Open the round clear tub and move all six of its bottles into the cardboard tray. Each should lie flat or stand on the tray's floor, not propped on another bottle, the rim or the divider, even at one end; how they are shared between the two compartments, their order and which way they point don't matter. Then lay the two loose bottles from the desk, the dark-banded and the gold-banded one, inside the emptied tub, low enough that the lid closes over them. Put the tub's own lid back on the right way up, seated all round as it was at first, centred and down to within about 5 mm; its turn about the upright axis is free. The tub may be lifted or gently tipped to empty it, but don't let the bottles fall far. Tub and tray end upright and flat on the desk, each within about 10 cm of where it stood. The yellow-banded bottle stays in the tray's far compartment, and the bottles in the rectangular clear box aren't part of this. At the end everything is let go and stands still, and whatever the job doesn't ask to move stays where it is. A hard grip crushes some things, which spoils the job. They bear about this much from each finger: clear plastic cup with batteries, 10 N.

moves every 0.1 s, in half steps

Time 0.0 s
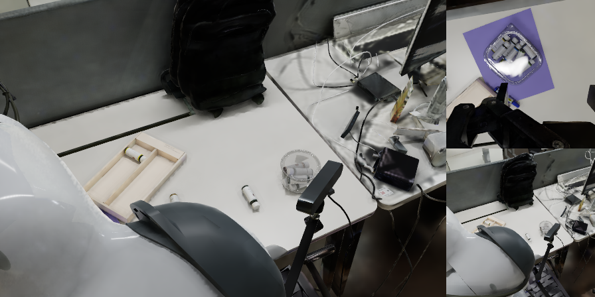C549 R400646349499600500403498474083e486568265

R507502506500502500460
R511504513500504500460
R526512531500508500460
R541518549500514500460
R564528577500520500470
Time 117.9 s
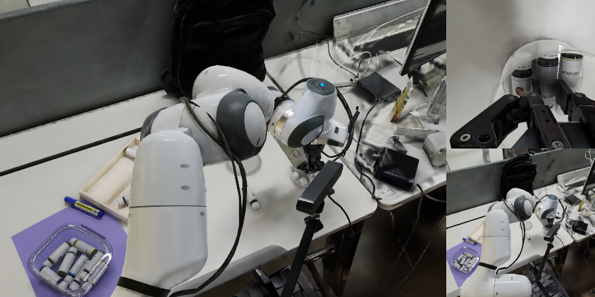C549 R567745443507600507461496592021e492620364

R474586458488492502500
R474586458488494502500
R474586458490494502500
R474586458490494502500
R474586458490494502500
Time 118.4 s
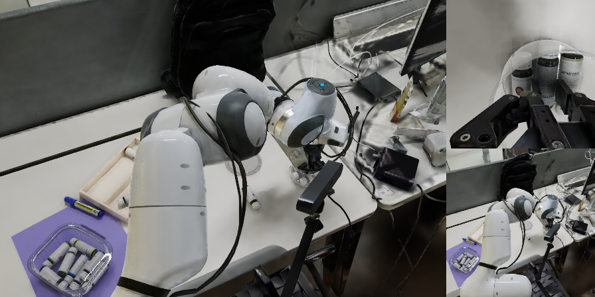C549 R567745443507600507460497592021e492620364

R474586458490496502500
R474586458490496502500
R476586458490496502500
R474586458490496502500
R474586458490496502491
R474586458490496502491
R476586458490496502491
R476586458490496502490
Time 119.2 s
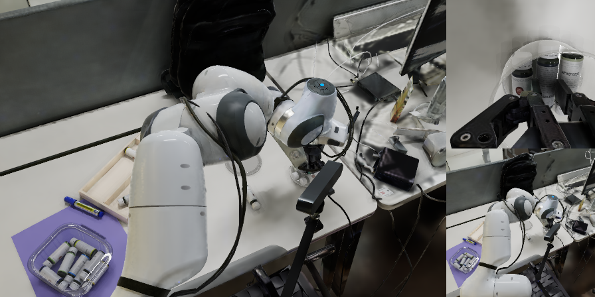C549 R567745443507600507459497591020e492620364

R476586458490496502490
R476586458490496502490
R476586458490496502490
R476586458490496502490
R476586458490496502490
R476586458490496502490
R476586458490496502490
R476586458490496502490
R476586458490496502490
R476586458490496502490
R476586458490498502490
R476586458490498502490
R476586458490498502490
R477580460490498502490
R478574463490498502490
R483556470490498502490
R487538477490498502490
R492520484490498502490
R497502491490498502490
R500494494490498502490
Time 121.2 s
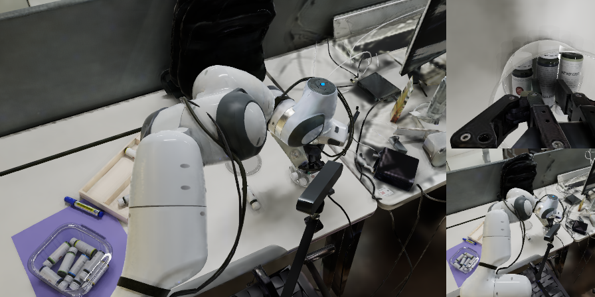C549 R566745443505600505459497591020e492620364

R505486496492498501490
R512476498493498498490
R515468499495498498490
R514462497
R511458496
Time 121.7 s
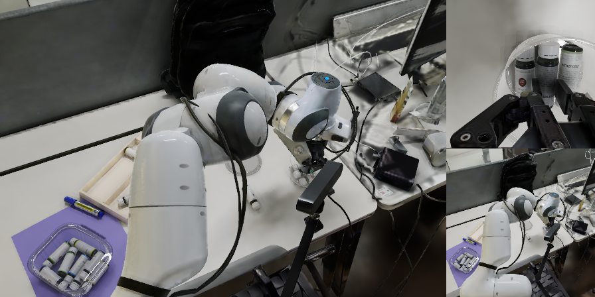C549 R568742443505600504458499591020e493620364

R506462493497494499490
R500464494496490499490
R494470496496464499490
R491476499496440501490
R488480502497408503490
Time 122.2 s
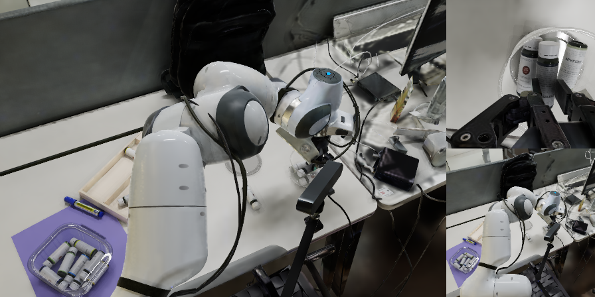C549 R569739443506600503441501581020e494619363

R486482507499386504490
R488482509501376504490
R492480514503376503490
R493484511503398501490
R491490512504420501490
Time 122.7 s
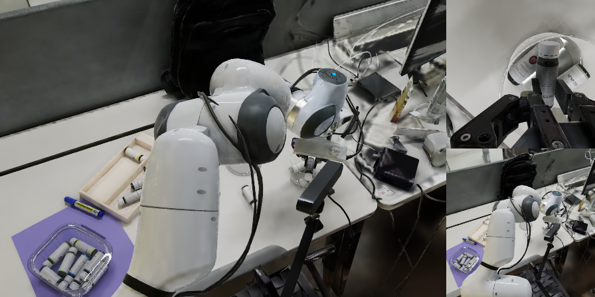C549 R568739444501600504402500521020e499616361

R491496510504450501490
R490500508503470501490
R489500506502484499490
R491500503502490499490
R491500503502494499490
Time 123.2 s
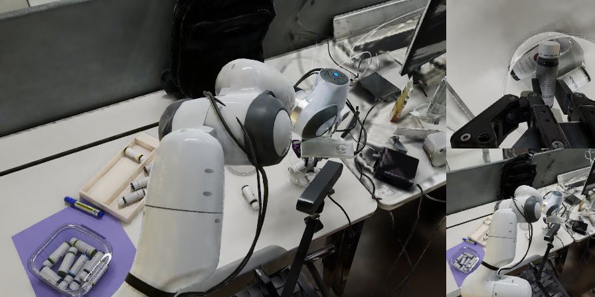C549 R568739445501600505400500506020e501616360

R490500502
R490500502
R492500501
R492500501
R492500496
R494500496
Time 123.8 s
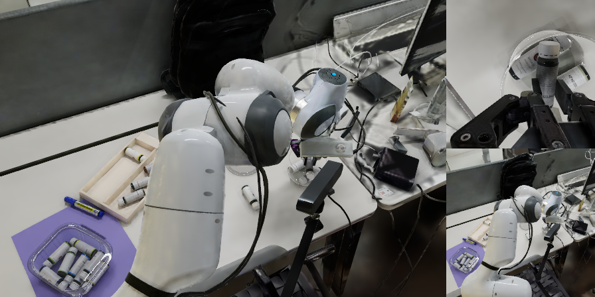C549 R568739446501600506400501504020e501616360

R495500493
R495500493
R495500493499500503515
R495500493499500503515
R497500492498500501515
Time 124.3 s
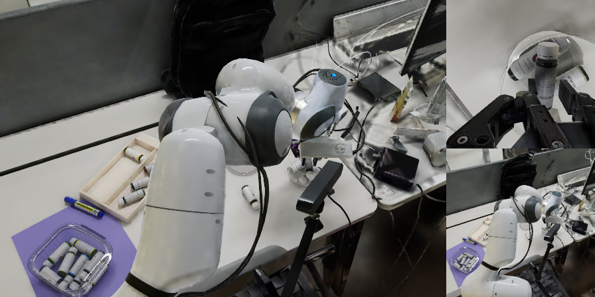C549 R567740445500600506400500503031e501616360

R500498494498500501507
R504492499
R507490502
R507490502
R506494500
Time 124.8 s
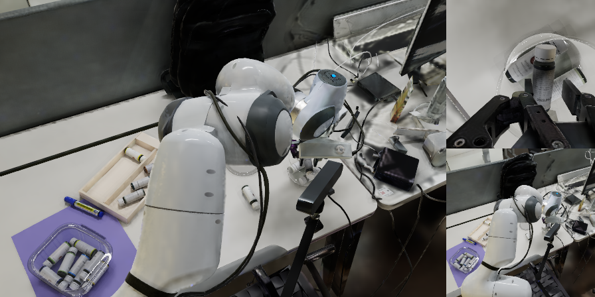C549 R566740445500600506400500503035e501615360

R504496499
hold
hold
R501504497
R503506497496500499500
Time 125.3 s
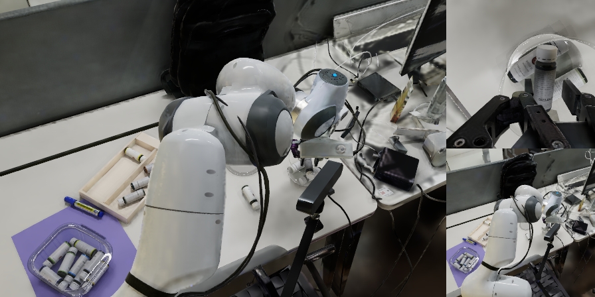C549 R567739445500600506400500503035e501615360

R505512496492502501500
R507518495489502500500
R509518501491504499500
R512520509492504496500
R514520514494506496500
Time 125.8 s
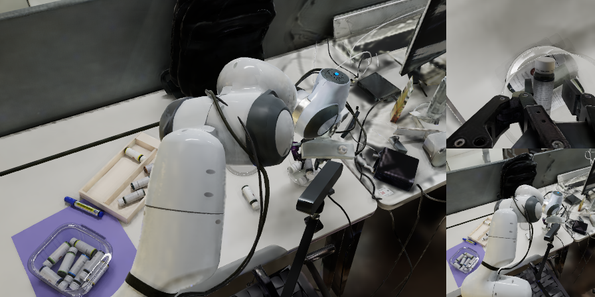C549 R567739441498600501400498503035e502615360

R513522517497504497500
R513522519499504496500
R511520517499504496500
R511520517499504496500
R511518519499504496500
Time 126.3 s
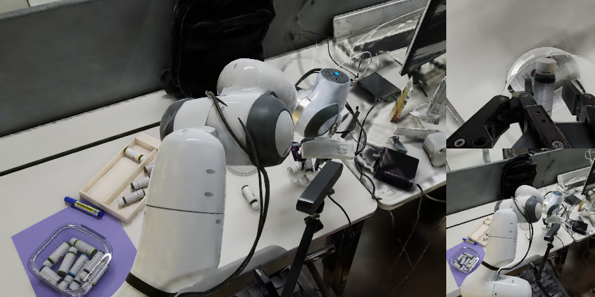C549 R567740441498600500400498504035e502616360

R511516517
R508512516
R507504512501502497477
R503498508501500497477
R500498500500500500478
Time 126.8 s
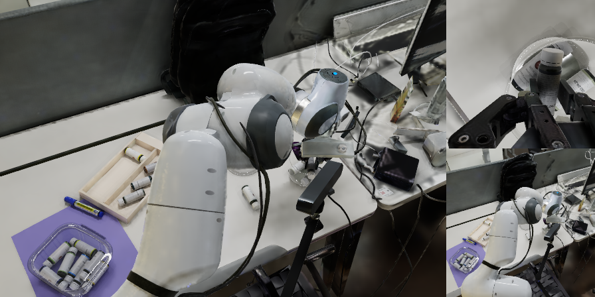C549 R569742444500600500400500505024e502620362

R495500498500500500488
R495500498500500500488
R495500498500500500488
R495500498
R495500498
R495498498
R495498498
R497498497
R497498497
R497498497
R497498497
R499500496
R499498496
R499498496
R499498496
R499498496
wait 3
R499496496
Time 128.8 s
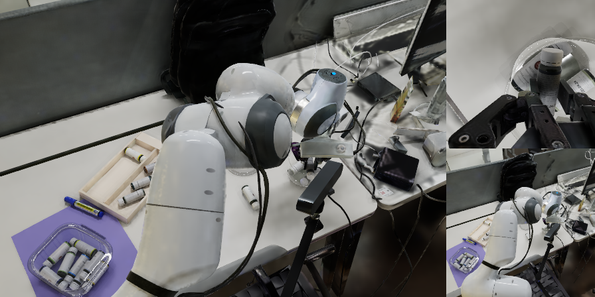C549 R568742444500600499400501505024e502619362

R499494496
R501486496
R501480496
R500460500
R501440502
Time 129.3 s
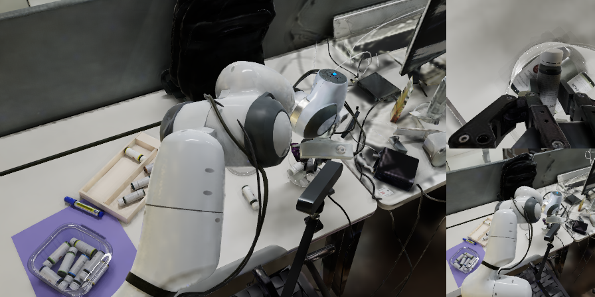C549 R568741442500600499400500506024e501617361

R502406506
R501382504
R496384501
R491394499
R475430496499502503490
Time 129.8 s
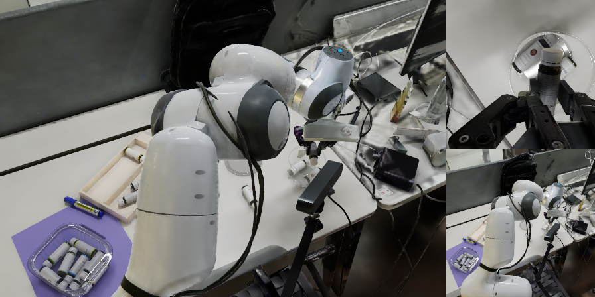C549 R567724443500600501400500505024e499608357

R462462495
R442484493498504501490
R427492493497506499490
R406490494499508496490
R392484495501510496490
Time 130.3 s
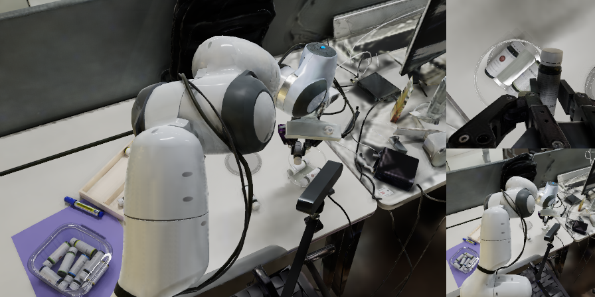C549 R554723441499600499401499510024e492602355

R368480493503510497490
R352478490503512497490
R331476487503514497490
R315476484503516497490
R300476484503518497490
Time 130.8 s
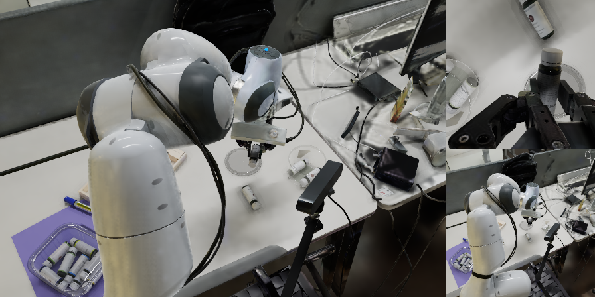C549 R521723439499600498402500520024e476594349

R292476484503520497490
R288474486504520499490
R290474490504520499490
R291474493506520498490
R292474497505520496490
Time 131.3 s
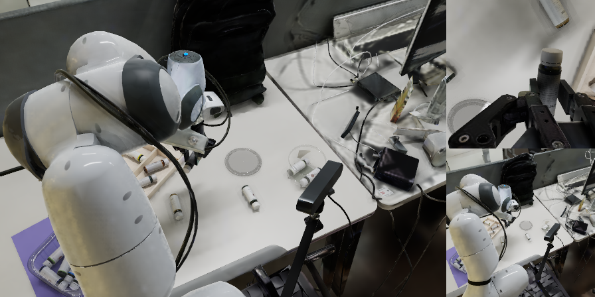C549 R476723433499600497406500534024e460589339

R298476501506520498490
R303476504506518498490
R320478508506518498490
R332476517506516498490
R350478525506514500490
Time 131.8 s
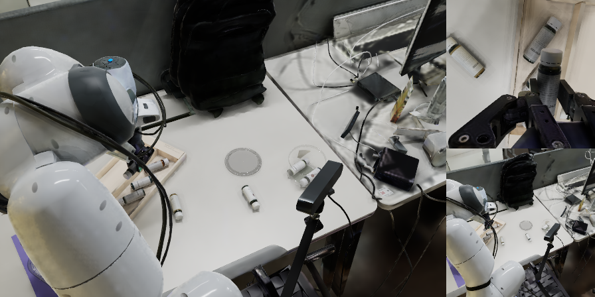C549 R438722427500600498411501546024e447589332

R360482530504512499490
R382506532504510499490
R396532536501508497490
R416566539501506497490
R428592541501506497490
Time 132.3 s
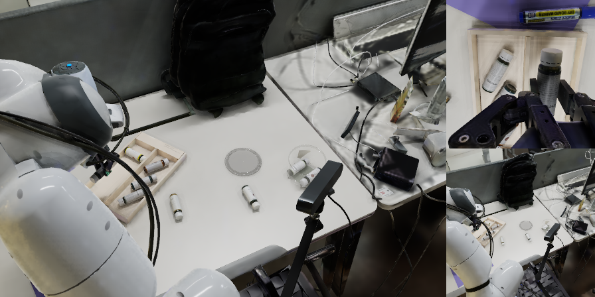C549 R418725425500600498414501551024e440592330

R444588544
R453576547
R465546549505502502490
R470520547504502505490
R472504546505502507490
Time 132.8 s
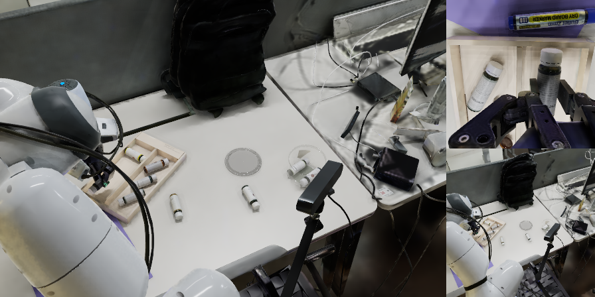C549 R415736425504600498415504552024e435600334

R473496542505502507490
R475498541505502507490
R476498539503502508490
R480500537502500506490
R482502532
